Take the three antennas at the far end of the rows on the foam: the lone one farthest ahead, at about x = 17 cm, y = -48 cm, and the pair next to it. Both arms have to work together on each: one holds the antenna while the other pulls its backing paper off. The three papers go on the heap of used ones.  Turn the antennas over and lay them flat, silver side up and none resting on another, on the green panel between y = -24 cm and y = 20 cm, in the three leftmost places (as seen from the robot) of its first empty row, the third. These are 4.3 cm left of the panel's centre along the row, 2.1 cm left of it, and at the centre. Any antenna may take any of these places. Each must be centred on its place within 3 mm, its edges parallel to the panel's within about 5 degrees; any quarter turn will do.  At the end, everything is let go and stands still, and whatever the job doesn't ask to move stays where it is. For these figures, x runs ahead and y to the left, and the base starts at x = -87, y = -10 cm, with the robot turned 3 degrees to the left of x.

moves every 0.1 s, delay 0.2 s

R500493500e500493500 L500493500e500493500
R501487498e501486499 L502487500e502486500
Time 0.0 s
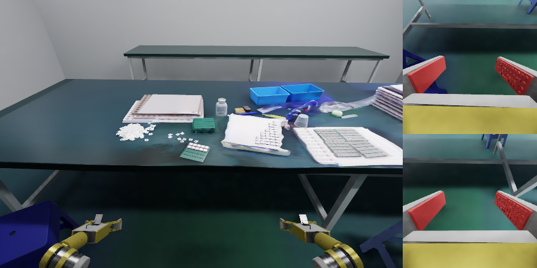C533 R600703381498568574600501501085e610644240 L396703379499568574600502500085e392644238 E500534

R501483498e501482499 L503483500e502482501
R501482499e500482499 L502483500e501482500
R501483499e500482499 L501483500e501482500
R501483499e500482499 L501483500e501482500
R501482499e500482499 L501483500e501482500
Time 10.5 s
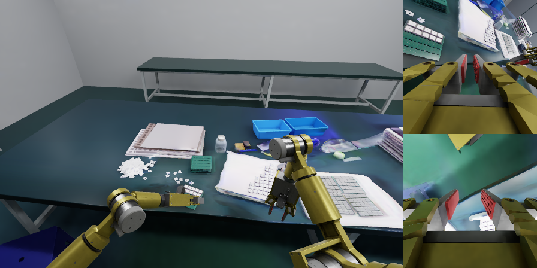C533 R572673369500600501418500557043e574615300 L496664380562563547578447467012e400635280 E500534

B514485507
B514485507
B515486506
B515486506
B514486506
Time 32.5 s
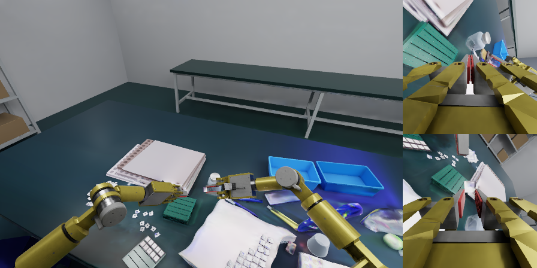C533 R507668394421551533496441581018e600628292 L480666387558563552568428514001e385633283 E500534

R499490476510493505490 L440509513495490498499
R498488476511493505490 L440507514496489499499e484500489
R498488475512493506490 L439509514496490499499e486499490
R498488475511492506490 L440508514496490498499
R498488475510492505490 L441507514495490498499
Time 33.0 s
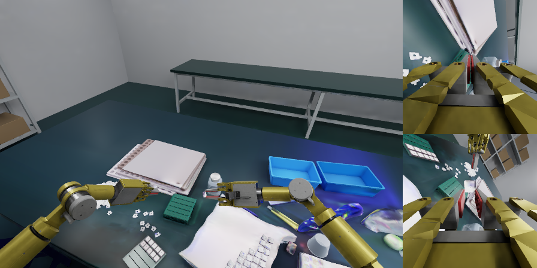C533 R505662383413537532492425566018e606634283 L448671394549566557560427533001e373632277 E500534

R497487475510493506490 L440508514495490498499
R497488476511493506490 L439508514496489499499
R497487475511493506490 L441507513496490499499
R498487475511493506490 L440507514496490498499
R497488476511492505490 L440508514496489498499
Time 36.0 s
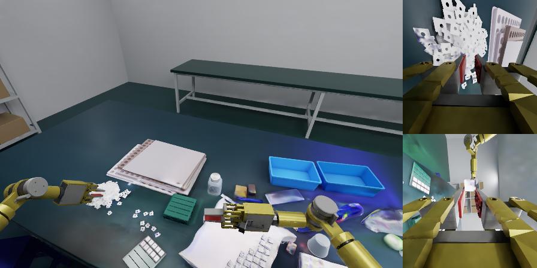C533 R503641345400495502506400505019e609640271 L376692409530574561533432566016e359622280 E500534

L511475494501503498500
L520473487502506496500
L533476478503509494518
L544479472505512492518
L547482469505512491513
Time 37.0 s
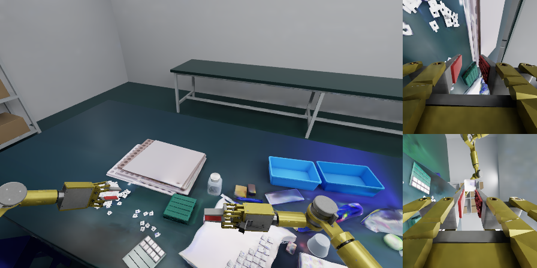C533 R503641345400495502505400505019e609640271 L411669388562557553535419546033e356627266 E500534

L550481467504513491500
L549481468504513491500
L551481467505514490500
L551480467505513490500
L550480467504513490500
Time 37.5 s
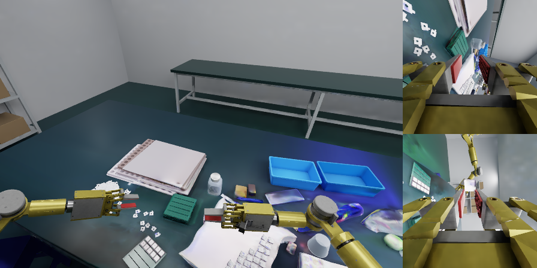C533 R503641345400495502506400505019e609640271 L438660371583540539530409529033e361632262 E500534

L549481468504513491500
L550481469505513491500
L550481468505514490500e526508506
L549480468504513491500
L549479468504513491500
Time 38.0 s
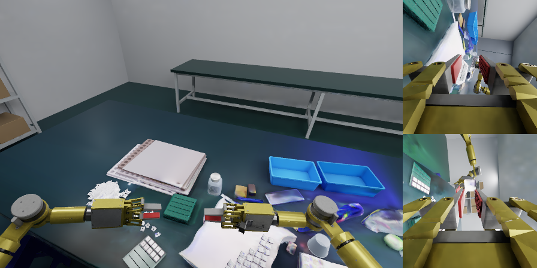C533 R503641345400495502506400505019e609640271 L465650353596521519519403514033e370637262 E500534

L547483472504511492500
L542487479503509493500
L534492487502505496500
L527496495
L518499497
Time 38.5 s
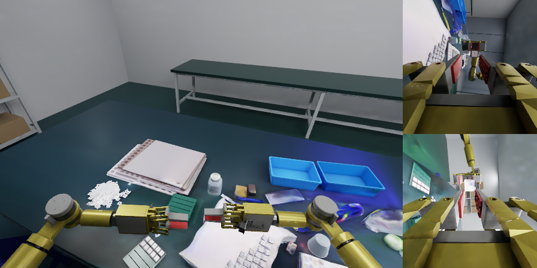C533 R503641345400495502506400505019e609640271 L490642340600507500507400505033e383639267 E500534

L512499498
L505499499
hold
hold
hold
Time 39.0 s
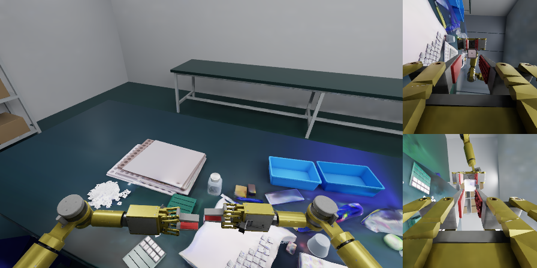C533 R503641345400495502506400505019e609640271 L497641339600506499506400504033e387640267 E500534

L502499500
L503499499
L506498498
L508498498499501500500
L507498499
L506498499
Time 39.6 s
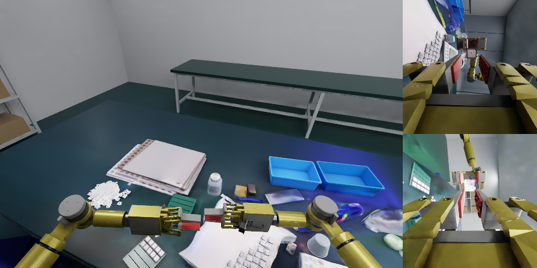C533 R503641345400495502506400505019e609640271 L499641338600506499506400505033e388640267 E500534

L506499499
L505499500
L502499500
L501500500
L501500500500500500481
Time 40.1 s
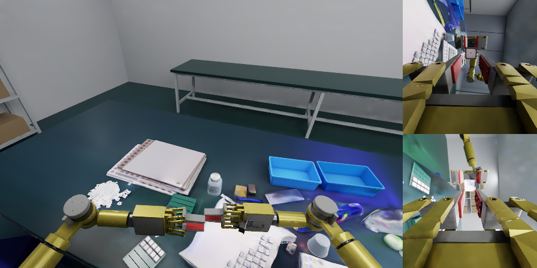C533 R503641345400495502506400505019e609640271 L502641338600506498506400505033e390640268 E500534

L500499500500500500481
L500499500500500500487
L500499500500500500495
L500499500500500500495
L500499500500500500495
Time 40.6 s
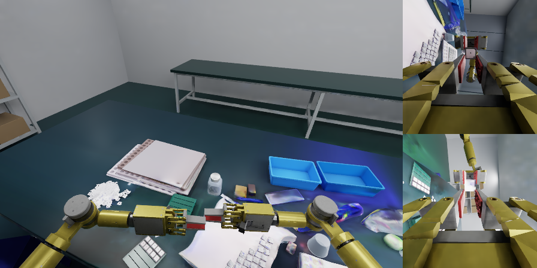C533 R503641345400495502505400505019e609640271 L502641338600506498506400505019e390640268 E500534

L500500500500500500505
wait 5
R500500500500500500521 L500499500500500500490
R500499500500500500521
R500499500500500500518
R500500500500500500505
hold
hold
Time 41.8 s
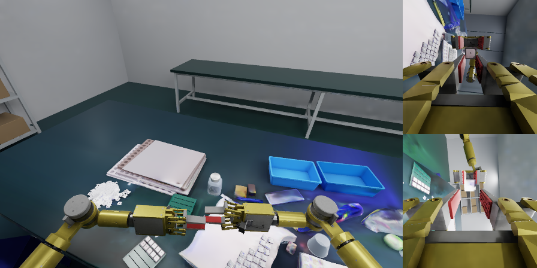C533 R503641345400495502505400506037e609640271 L502641338600506498506400505019e390640268 E500534

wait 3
R503499500
R505499500
R512502501499501498500 L497500500
R518505501498501496500 L494499500
R523510502496503490500 L487503501501501503490
R526513504495505485500 L481506501503502506490
R528516503495506482500 L476512502505504512490
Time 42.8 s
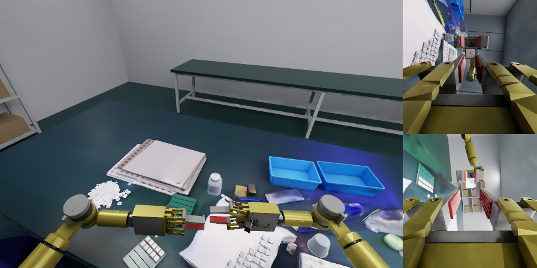C533 R509642346400500504500400508037e614640270 L501641338600506498507400505019e389640269 E500534

R528518504494506481500 L474518502506506516490
R528517504493506481500 L472519503507507517490
R529517505494506480500 L472519503508507518490
R529516504494505480500 L471520504508507518490
R528516505494506481500 L472519503507507518490
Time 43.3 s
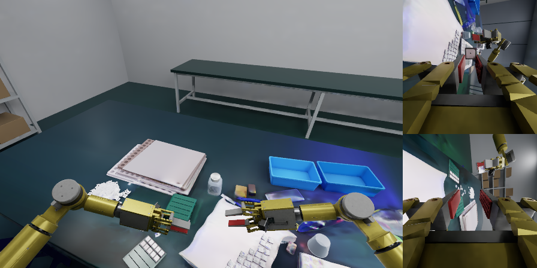C533 R524652349407535513469408523037e628637268 L487649338594532490531405493019e378633277 E500534

R528515505494506481500 L471520503508507519490
R528515504493506482500 L471519503508507518490
R529515505494506481500 L471520503507507518490
R529515505494506481500 L471520504507507518490
R527514505494505481500 L471519504508507518490
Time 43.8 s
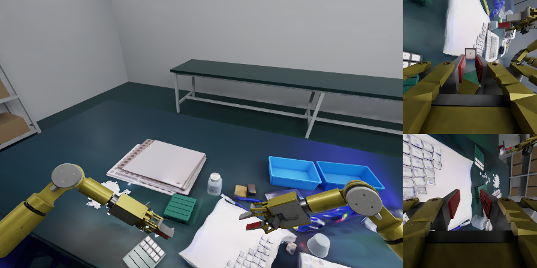C533 R539662351428567516442429540037e636630276 L472661339575564485560424475019e371624288 E500534

R527514506494505481500e490488526 L472519503508507518490
R528514506493506481500e486488526 L471519503507507518490
R526513506494506482500 L472519503507507518490
R526513506494506482500 L472519503508507518490e506495508
R527514505493506481500 L472519502507507518490e507497507
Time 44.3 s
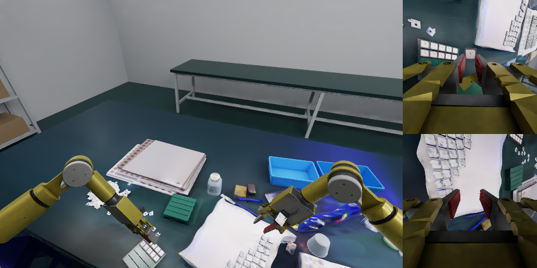C533 R556671354459591512426460555037e633623289 L456673340547587487577453457019e370617295 E500534

R527514505493506481500 L472519502507507518490
R525514505494506483500 L472519502507508518490
R518517504496504487500 L475521503506507516490
R513521502496502491500 L479522502506505514490e513513495
R506522500498501495500 L486523500504503509490e514519488
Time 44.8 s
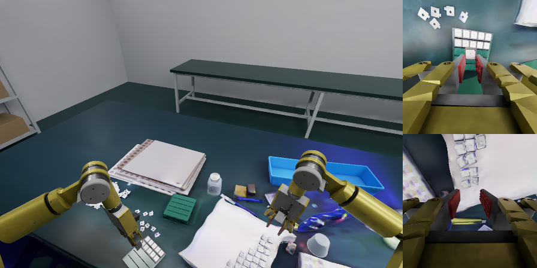C533 R570680356493600503425493566037e625616300 L439684342512599496581488442019e372615298 E500534

R500520499e492511493 L496524499501502504490
R499513498e493510493 L498519499
R498508498 L499512499e508513489
R499504499 L500506500e507511490
L502502499
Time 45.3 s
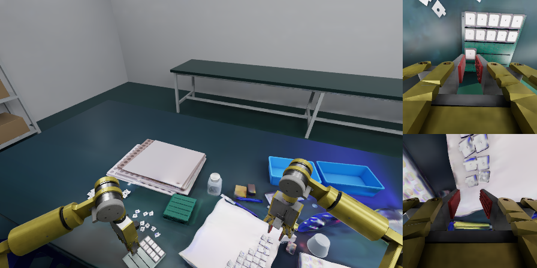C533 R573689356500600500426500567037e621618300 L434695343500600500579501439019e376620296 E500534

hold
hold
R499500499 L500500501
R499501498 L501501502
R498503498 L502503503500501499490
R497504497 L502504505501502499490e508507495
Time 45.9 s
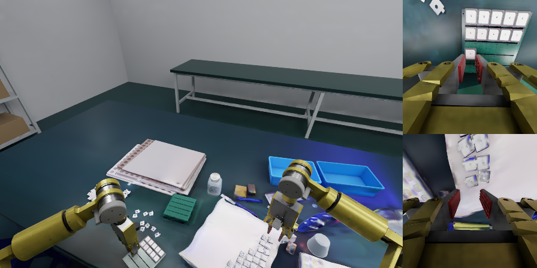C533 R573690356500600500426500568037e620619300 L433696343499600500579501439019e379623294 E500534

R497504497 L502504504e511508494
R497504497 L503505501
R498502498 L501505501
R499502499 L500504501
L500503500
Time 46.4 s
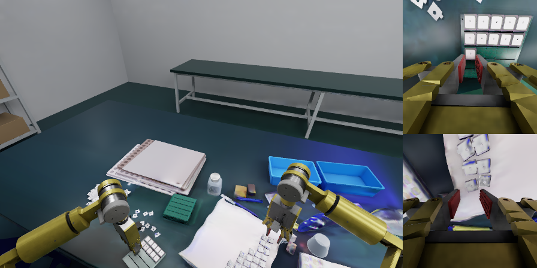C533 R572692354500600500426500567037e620620299 L435698344500600501578500437019e381625292 E500534

Le506505496
Le506504496
hold
hold
hold
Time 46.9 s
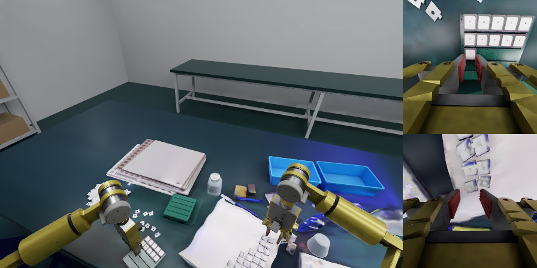C533 R571692354500600501426500567037e620620299 L435700345501600501578500437019e382626291 E500534

R500499500499499500477 L500500500500501500490
R500499500499499500477 L500500500
R500500500
R500500500500500500511
R500498500500500500511
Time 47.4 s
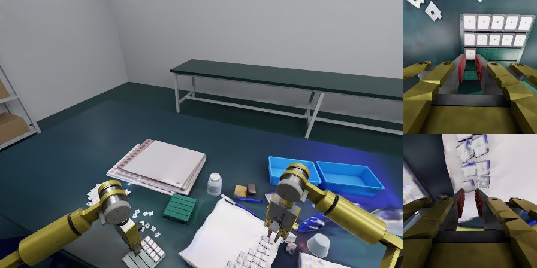C533 R571692354500600500426500567020e620620299 L435700345501600501577500437019e382626291 E500534

R500499499500500500509
hold
hold
hold
hold
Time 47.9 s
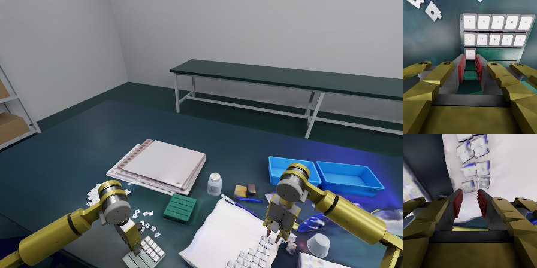C533 R571692354500600500426500567028e620620299 L435700345501600501577500437019e382626291 E500534

R500499501500500500486
R500499500500500500486 L500500501
R501499500500500500490 L499500501
R501500500500500500495
R500500500500500500495 L499500500500500500516
R500499500500500500495 L500499500500500500516
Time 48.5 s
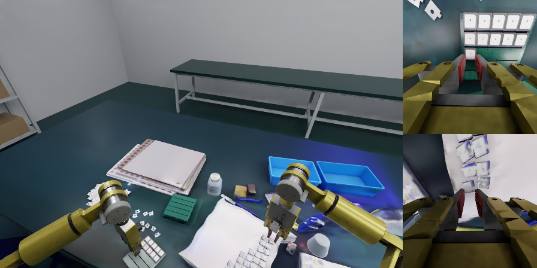C533 R571692354500600500426500567020e620620299 L435700345500600501577500437019e383626291 E500534

R500499500500500500505 L500498501500500500514e504503497
L499498501e504503497
R502498502 L501493499
R503497503 L500488500
R504498505 L500482501
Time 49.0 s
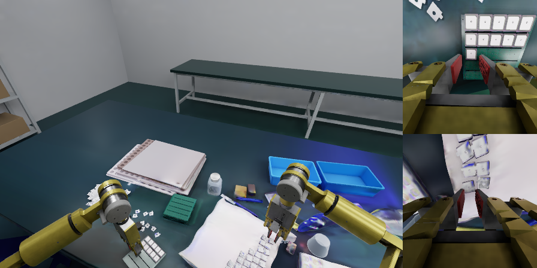C533 R571692354500600500426500567020e620620299 L434699345500600501577500436032e383627291 E500534

R505499506 L500477500
R505499505 L501480500
R504499504 L501485501
R502498502500500500521 L500492501
R500498501500500500521 L500497501
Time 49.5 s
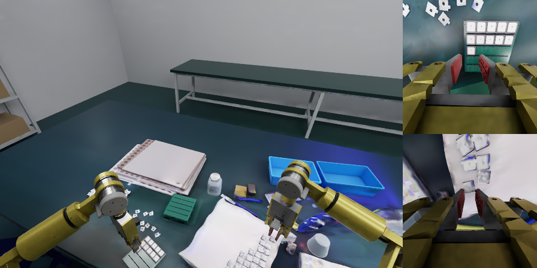C533 R572692356500600500426500567020e620619300 L434690345500600501577501436032e384625293 E500534

R499495500500496500517
R499492499500493500500
R499493500501493500500
R499496500501493500500
R499500499500496500500
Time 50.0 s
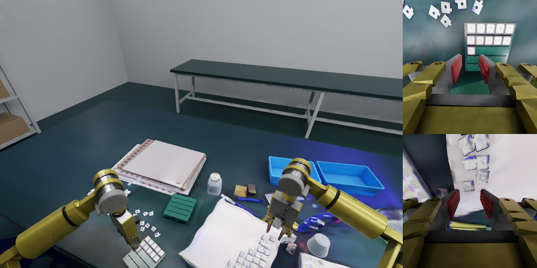C533 R572690357499600500422499562039e621618301 L434689345500600501577501436032e384624293 E500534

R500502500
hold
hold
hold
hold
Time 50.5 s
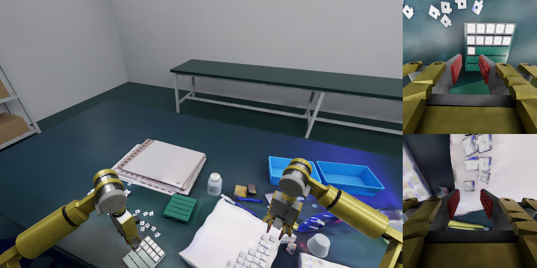C533 R572689357499600500419499558039e621617301 L434689345500600501577501436032e384624293 E500534

R500501500500498500500
R500502499
R500504499500497499500
R500505500500494499500
R500505500500495500500
R500503500
R500502499
